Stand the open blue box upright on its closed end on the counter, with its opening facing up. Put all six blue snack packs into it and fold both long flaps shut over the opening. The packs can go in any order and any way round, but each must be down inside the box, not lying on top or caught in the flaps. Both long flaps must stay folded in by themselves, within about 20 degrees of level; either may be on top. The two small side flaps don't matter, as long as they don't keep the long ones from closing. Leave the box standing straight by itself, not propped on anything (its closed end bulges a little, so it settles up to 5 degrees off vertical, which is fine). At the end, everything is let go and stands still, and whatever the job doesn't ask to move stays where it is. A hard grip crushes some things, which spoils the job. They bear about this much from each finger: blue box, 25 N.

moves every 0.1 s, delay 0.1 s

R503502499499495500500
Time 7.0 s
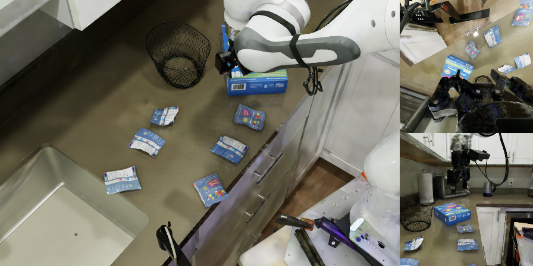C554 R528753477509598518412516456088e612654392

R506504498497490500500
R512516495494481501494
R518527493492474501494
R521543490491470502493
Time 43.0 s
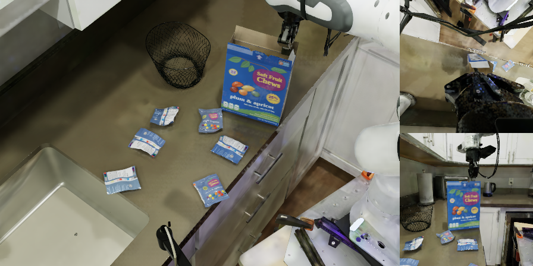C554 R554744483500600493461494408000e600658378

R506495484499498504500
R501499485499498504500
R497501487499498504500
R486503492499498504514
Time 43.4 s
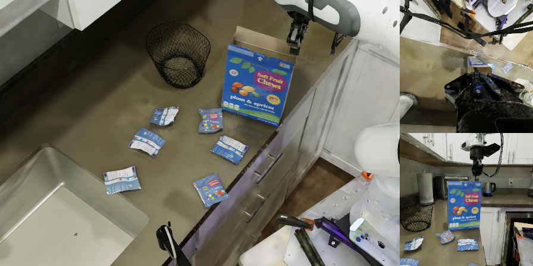C554 R558742481500600494461494408000e601659374

R476504496498498504509
R468505499498498504515
R462506504498498503506
R465505504499499503536
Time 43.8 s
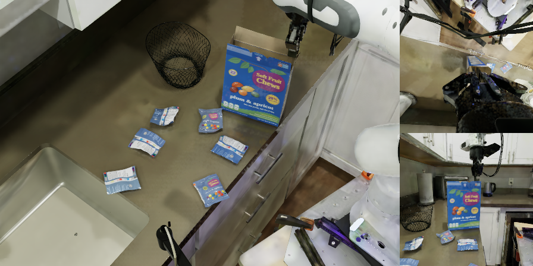C554 R556743481500600493462494408014e601659374

R471504504499500504529
R478503503499501504527
R482503502500501504518
R483502501500501503509
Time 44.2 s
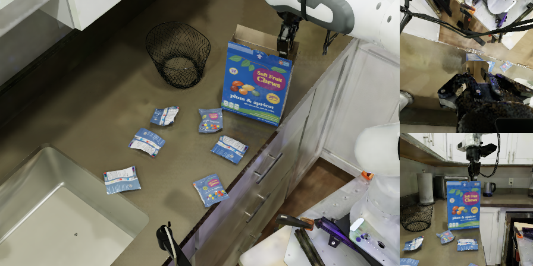C554 R553743482500600492463493407042e601658378

R484502501500501503500
R486502500500501503500
R490502499
R494501499
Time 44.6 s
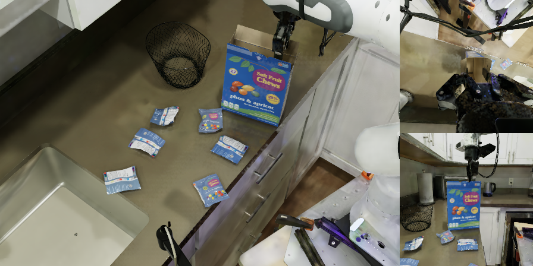C554 R549744482498600493463492408047e601658379

R498501500
hold
hold
R501486501
R502473502
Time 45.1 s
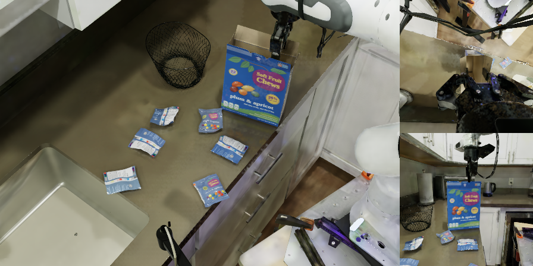C554 R548744482497600493462492408047e601658379

R503465502500500500495
R506463499499500499495
R509469498498500498495
R510477496498499497500
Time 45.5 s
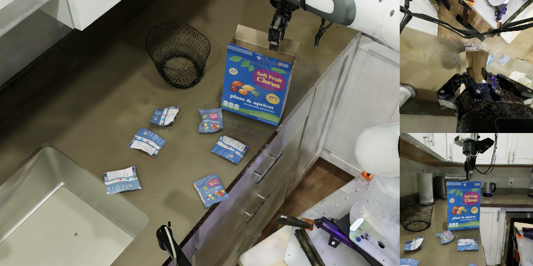C554 R546736484494600494462492408042e601657379

R511485496498499497500
R512492496499499496500
R513495496499500496500
R513497496499500496500
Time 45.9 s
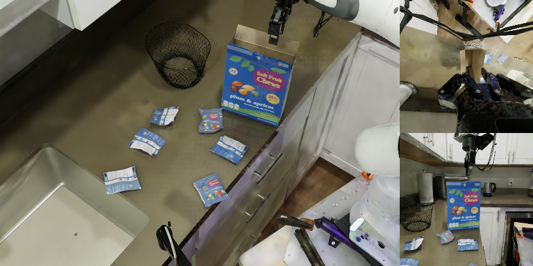C554 R546732484494600494463492408041e601657379

R513497496499500496500
R513497496499500496500
R511496497499500497500
R507497498
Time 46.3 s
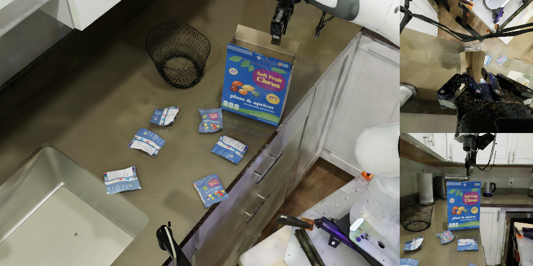C554 R547732483496600493463492408041e602657379

R504498498
R502499499
hold
hold
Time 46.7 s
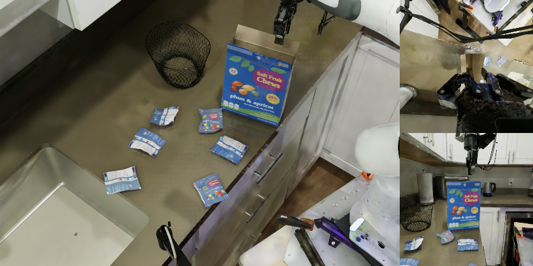C554 R549731483497600492462492408041e602657379

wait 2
Re513496507
Re526493514
R498502500e537491521
R496505501
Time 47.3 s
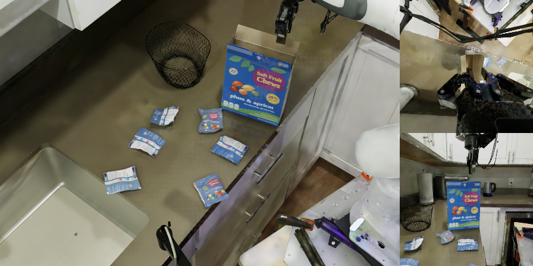C554 R550730482498600493462492408041e605657380

R495507503
R496506505
R499503504
R500500503
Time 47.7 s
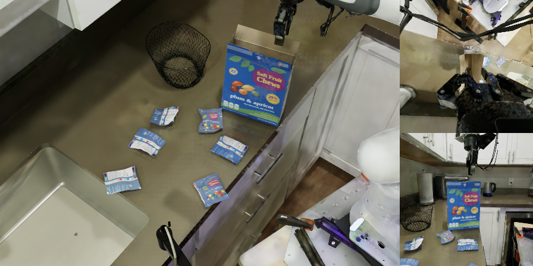C554 R549731482497600491462491408041e611655384

R501498501
R501498500
R501498499
R501499499
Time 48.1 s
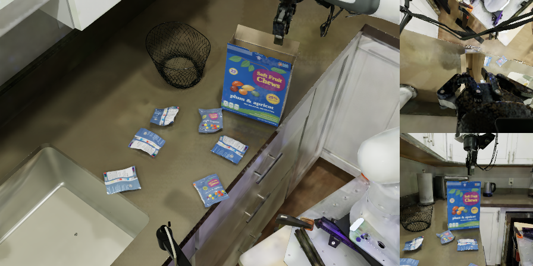C554 R549731483497600492462491408041e611655384

R501499499
R501499499
R501499499
hold
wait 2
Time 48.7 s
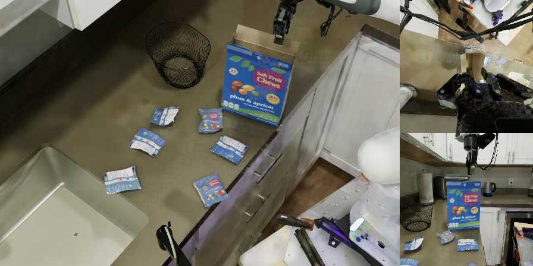C554 R549731483497600492462492408041e611655384

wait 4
R499498487499500497500
R497497473498501495500
R491498447495502490512
R487500426492503486512
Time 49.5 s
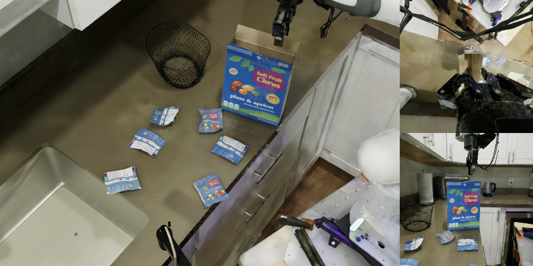C554 R548731480499600491461492408042e612656383

R479508416490504482520
R474515414489506480511
R467527421487508480519
R461535427485509480512
